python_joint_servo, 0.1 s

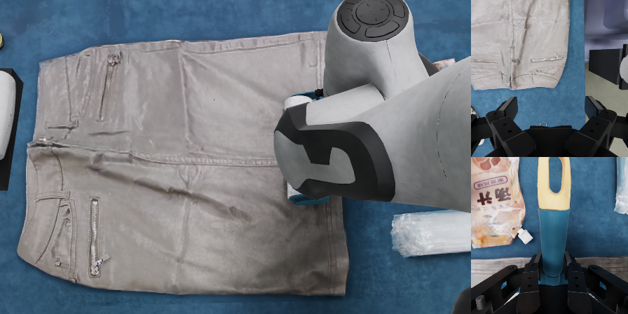R joints 27 16 -15 -140 -5 153 61, 471 -173 54, -2 -12 -99, -100 -1 2, 25. L joints 0 -42 0 -154 -1 112 46, 327 246 315, 0 -1 -100, -100 2 0, 85. Camera 152 0 869, 34 0 -94, -1 -100 0
right.servo_j([0.463, 0.283, -0.259, -2.439, -0.084, 2.672, 1.060])
right.gripper.move(0.025)
left.servo_j([-0.003, -0.727, -0.005, -2.681, -0.011, 1.955, 0.799])
left.gripper.move(0.085)

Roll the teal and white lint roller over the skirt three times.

right.servo_j([0.400, 0.282, -0.281, -2.468, -0.093, 2.728, 0.967])
right.gripper.move(0.000)
